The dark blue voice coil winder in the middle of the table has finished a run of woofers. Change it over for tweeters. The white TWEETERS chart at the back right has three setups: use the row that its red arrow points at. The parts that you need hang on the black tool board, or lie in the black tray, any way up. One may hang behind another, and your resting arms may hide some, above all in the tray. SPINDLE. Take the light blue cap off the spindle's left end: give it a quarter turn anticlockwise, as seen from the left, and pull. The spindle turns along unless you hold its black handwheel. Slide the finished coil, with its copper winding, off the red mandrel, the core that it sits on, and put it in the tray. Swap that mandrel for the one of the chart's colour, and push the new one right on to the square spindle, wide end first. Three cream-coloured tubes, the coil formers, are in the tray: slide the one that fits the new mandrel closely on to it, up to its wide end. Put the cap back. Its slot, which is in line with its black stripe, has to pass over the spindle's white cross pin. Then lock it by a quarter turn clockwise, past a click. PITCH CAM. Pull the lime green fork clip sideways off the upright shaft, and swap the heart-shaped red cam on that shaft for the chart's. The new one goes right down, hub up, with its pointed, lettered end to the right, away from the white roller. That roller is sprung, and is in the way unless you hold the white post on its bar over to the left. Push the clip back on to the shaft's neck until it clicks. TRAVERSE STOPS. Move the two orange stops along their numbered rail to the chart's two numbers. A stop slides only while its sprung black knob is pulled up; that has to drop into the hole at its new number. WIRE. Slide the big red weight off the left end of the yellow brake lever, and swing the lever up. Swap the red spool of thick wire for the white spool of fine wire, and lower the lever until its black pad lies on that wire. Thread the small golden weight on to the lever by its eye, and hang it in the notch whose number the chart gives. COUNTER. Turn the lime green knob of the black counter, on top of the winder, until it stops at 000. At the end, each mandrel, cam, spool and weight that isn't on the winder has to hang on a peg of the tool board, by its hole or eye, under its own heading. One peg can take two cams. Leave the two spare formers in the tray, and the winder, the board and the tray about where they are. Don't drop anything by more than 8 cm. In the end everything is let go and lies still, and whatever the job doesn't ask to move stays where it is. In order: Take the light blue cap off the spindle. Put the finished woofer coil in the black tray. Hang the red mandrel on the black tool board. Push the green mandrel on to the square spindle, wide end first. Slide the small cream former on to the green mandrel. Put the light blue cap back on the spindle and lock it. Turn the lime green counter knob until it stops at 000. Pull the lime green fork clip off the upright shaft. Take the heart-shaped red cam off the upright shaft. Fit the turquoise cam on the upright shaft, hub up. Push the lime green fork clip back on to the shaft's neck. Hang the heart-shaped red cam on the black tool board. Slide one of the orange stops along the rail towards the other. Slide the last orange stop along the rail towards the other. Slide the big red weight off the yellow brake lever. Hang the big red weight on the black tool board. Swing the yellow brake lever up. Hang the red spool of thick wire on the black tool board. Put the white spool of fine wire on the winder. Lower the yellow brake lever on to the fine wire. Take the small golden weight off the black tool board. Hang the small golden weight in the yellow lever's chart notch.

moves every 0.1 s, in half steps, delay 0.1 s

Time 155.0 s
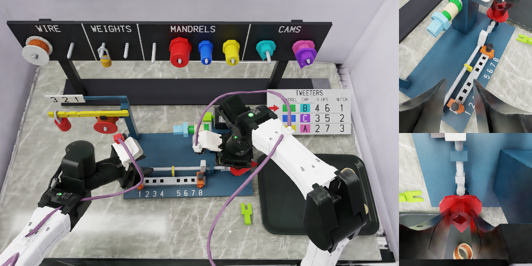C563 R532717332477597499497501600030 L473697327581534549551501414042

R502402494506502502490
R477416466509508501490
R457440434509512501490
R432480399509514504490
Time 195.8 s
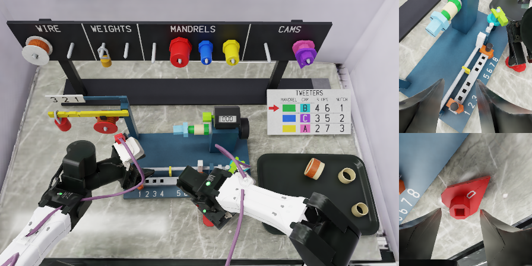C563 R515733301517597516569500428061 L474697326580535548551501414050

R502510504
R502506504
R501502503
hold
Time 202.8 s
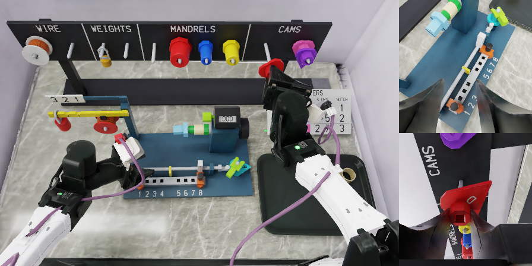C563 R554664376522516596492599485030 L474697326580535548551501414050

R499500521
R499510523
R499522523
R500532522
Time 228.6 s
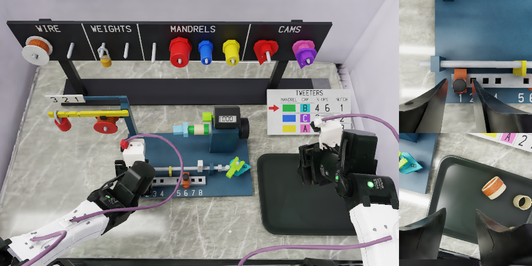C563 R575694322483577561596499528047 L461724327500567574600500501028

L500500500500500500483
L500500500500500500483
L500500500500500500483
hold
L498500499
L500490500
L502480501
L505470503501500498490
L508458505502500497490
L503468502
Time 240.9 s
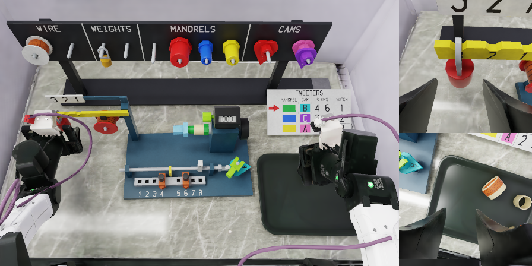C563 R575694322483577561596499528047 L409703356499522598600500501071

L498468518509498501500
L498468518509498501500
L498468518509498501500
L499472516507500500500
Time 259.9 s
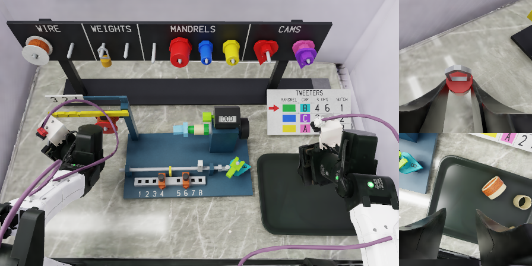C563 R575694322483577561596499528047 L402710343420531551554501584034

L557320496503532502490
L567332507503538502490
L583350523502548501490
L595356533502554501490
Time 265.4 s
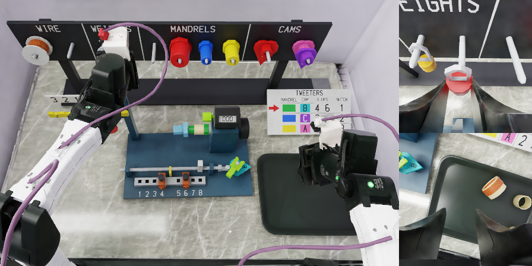C563 R575694322483577561596499528047 L455670385500530595600500500034

L506526516
L506526516
L506524513
L505516508
L502502504
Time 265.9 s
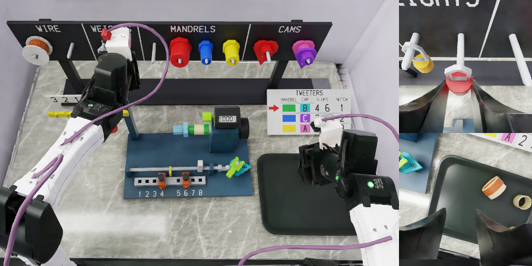C563 R575694322483577561596499528047 L456674387500532595600501499034

L502494501
L500492500
L500492500
L500492500
L500492500
L500492500
L500492500
L500494500
L500494500
L500494500
L500494500
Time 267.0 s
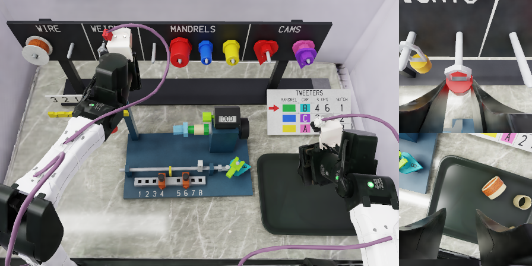C563 R575694322483577561596499528047 L456674387501533595600501499034

L500496500
L500496500
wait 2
L499498502
L500498504
L500500512
L499502516
L499510521
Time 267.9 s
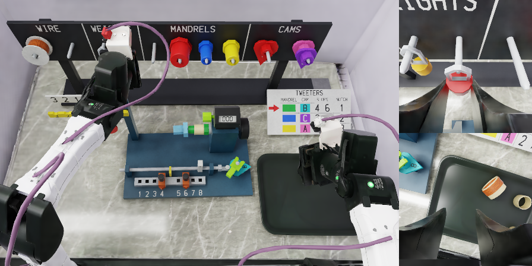C563 R575694322483577561596499528047 L456672388501531595600500499034

L499524523
L499524523
L499520523
L499522523
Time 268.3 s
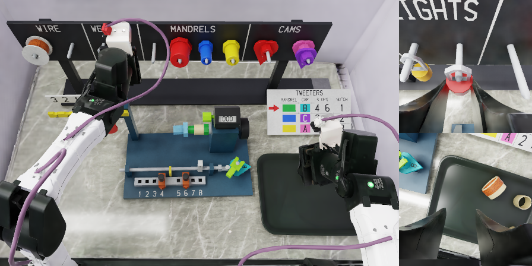C563 R575694322483577561596499528047 L456672390500530595600500500034

L500520522
L500520522497502501490
L500520522
L500520522
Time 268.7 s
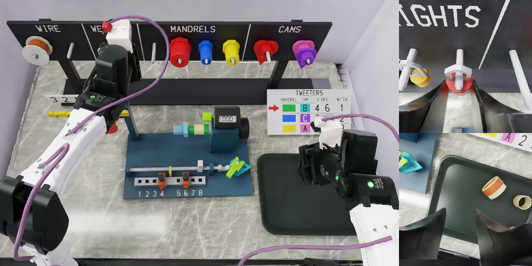C563 R575694322483577561596499528047 L456672393500530595600500500034

L501524520500500500490
L502526516
L503532509
L503538507
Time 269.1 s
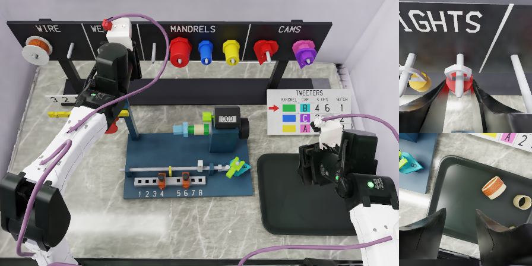C563 R575694322483577561596499528047 L456672395500530596600500500034

L501542506496502500490
L501542506
L501542503
L501542503
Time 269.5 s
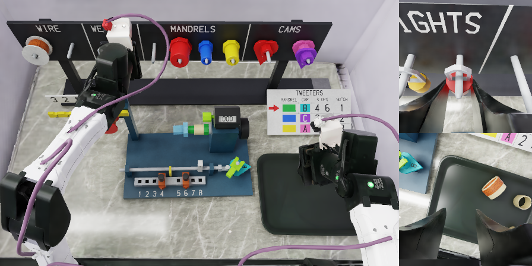C563 R575694322483577561596499528047 L456672395501529596600500500034

L501542503
L501542503
L501542503
L499540502493500503490
L500538500492500502490
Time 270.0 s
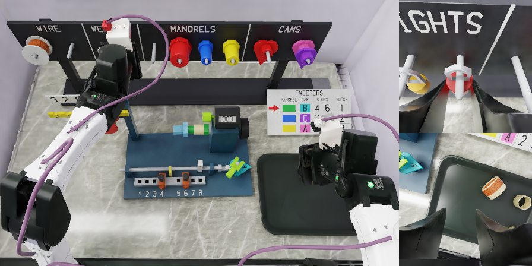C563 R575694322483577561596499528047 L456673395501528596600499500034

L501528498493500503490
L502514497
L500504496
hold
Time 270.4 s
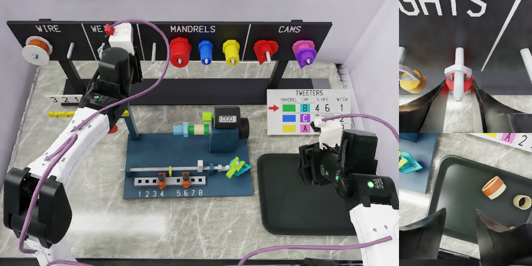C563 R575694322483577561596499528047 L456678396500531595600500499034

hold
L501496498
L501496498
L501496498
L501496498
hold
L498496499
L498496499
L498496499
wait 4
L498496499500500500540
L498496499500500500540
L498496499500500500539
L499500497497500501505
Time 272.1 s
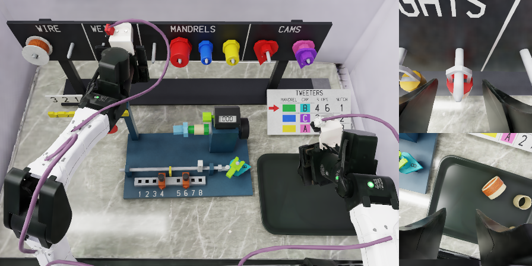C563 R575694322483577561596499528047 L456677396501530595600500499072

hold
hold
L500504496
L499508494
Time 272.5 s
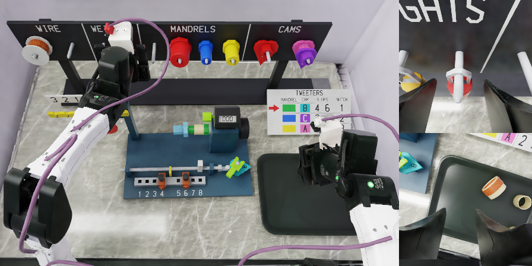C563 R575694322483577561596499528047 L456676396501529596600500499074

L498508496
L502496482500498500500
L507482471
L507480445503498495500
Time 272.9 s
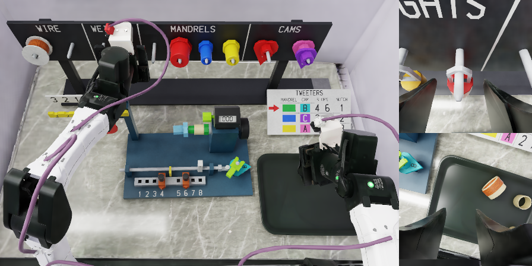C563 R575694322483577561596499528047 L456676395500530595600500499074

L507494423499496494500
L504508402491500485500
L501508398488502478500
L482490398488500459500
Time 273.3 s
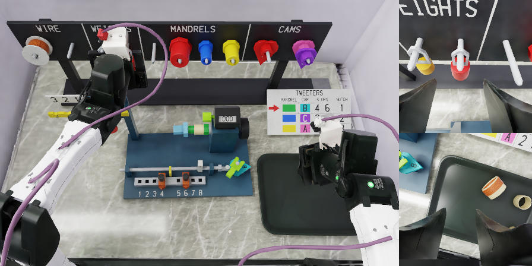C563 R575694322483577561596499528047 L456669384501527596600497499074

L472470396493500445500
L466472404497502427500
L461484413500502415500
L463518421499504406500
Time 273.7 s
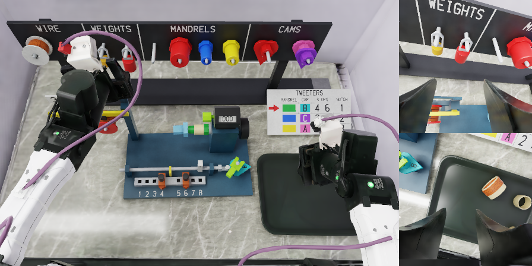C563 R575694322483577561596499528047 L449657367507522597596473500074

L470536428499508402500
L471544434501510398500
L467540436505510396500
L469536442509510398500
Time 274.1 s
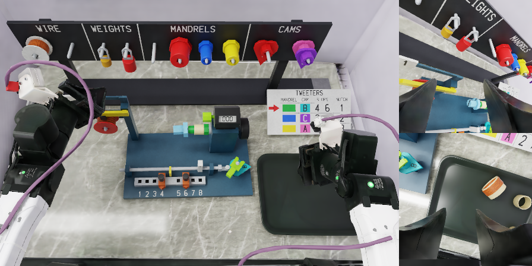C563 R575694322483577561596499528047 L438660353512516598576435502074

L469534444511512402500
L472538455513512411500
L472542463513512418500
L475556479512510429500
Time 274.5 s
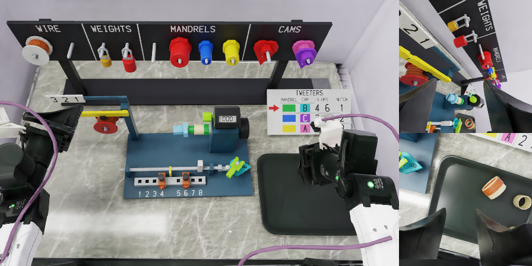C563 R575694322483577561596499528047 L429666344513505599540409499074

L478566490511508438500
L485582505509508449500
L489596514505506456500
L492588512501504465500
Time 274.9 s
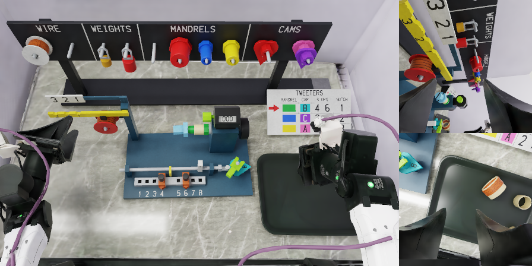C563 R575694322483577561596499528047 L424678343513499599513401498074

L496572507500502474500
L500522522507502485500
L505494544510502492500
L507502533504502498500
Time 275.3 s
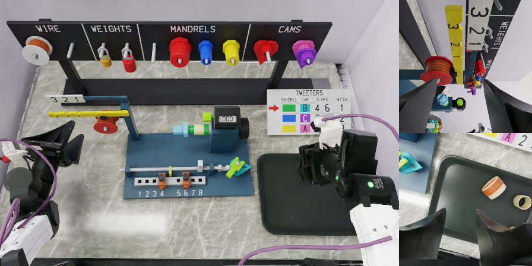C563 R575694322483577561596499528047 L422688346513500599501400500074

L505510518502502501500
L502520501
L501526498
L500528500
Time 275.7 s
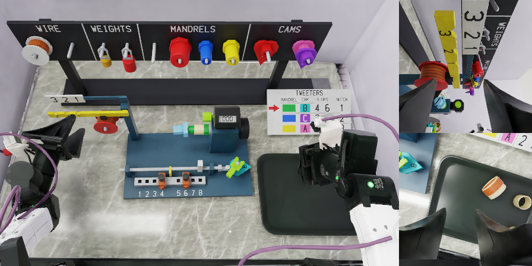C563 R575694322483577561596499528047 L423686349514497599501400497074

L500528500
L500530500
L500530500
L501528498
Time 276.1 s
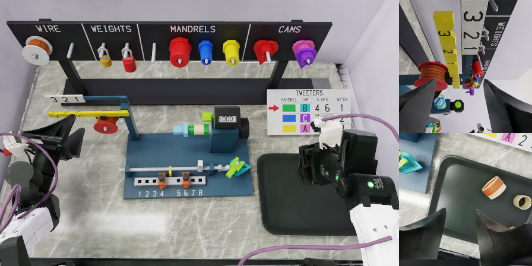C563 R575694322483577561596499528047 L423686350514497599501400497074

L502522497
L500512496
L501504498
hold
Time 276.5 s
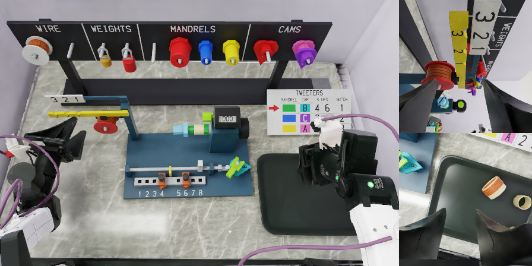C563 R575694322483577561596499528047 L423689349514499599501400499074

hold
L504502519500500500480
L506500539500500500480
L509498553500500500485
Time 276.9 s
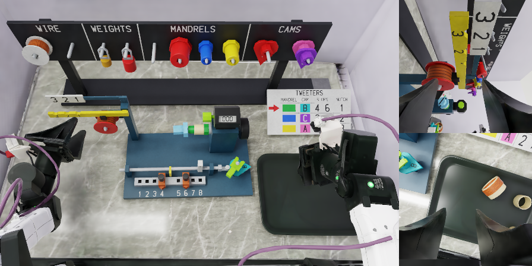C563 R575694322483577561596499528047 L423690350514500599501400500062

L507482559
L505470548508500503500
L503470535508500503500
L500474522508500503500
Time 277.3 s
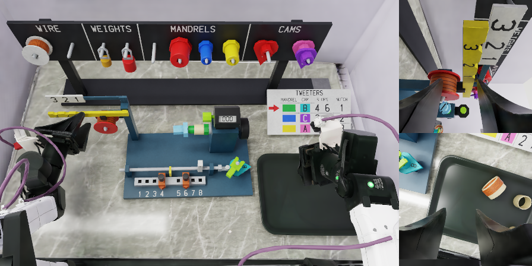C563 R575694322483577561596499528047 L425692356515502599500400502054

L499476516506500502500
L500478514506500502500
L500476514506500502500
L501476513506502502500
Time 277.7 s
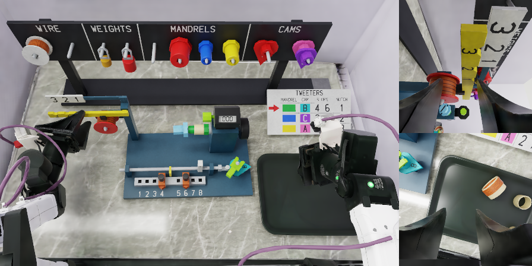C563 R575694322483577561596499528047 L425692357514502599501400502054

L500476512506502502500
L499480509
L501492506
hold
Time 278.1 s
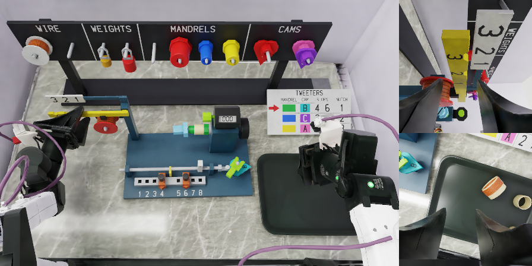C563 R575694322483577561596499528047 L425689359514499599502400498054

hold
hold
hold
L500502500498500499460
L500502500498500499460
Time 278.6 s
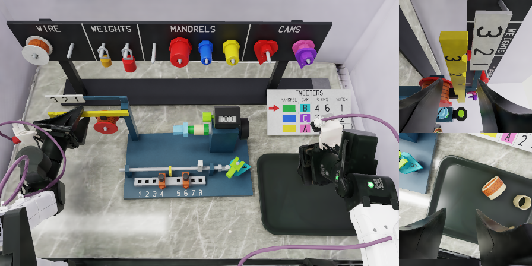C563 R575694322483577561596499528047 L425689359514499599502400498049

L500502500498500499460
L500502500498500499483
L500502500500500500483
L500502500500500500483
